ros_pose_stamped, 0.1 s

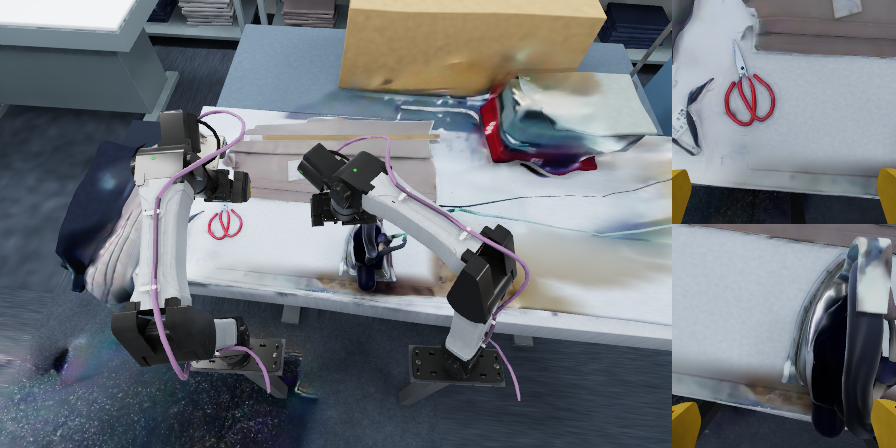R 270 22 210, 33 6 -94, 12 -99 -2, 81. L 286 285 271, 46 0 -89, 0 -100 0, 92. Camera -164 12 926, 50 3 -87, 5 -100 0
right_pose: {position: {x: 0.2700, y: 0.0219, z: 0.2103}, orientation: {x: -0.983, y: -0.059, z: -0.171, w: 0.019}}
right_gripper: {position: 0.0813}
left_pose: {position: {x: 0.2861, y: 0.2854, z: 0.2713}, orientation: {x: -0.971, y: -0.001, z: -0.237, w: 0.001}}
left_gripper: {position: 0.0921}

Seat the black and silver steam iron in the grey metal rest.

right_pose: {position: {x: 0.2781, y: 0.0320, z: 0.2231}, orientation: {x: -0.978, y: -0.040, z: -0.205, w: 0.004}}
right_gripper: {position: 0.0926}
left_pose: {position: {x: 0.2861, y: 0.2852, z: 0.2711}, orientation: {x: -0.971, y: -0.001, z: -0.237, w: 0.001}}
left_gripper: {position: 0.0930}
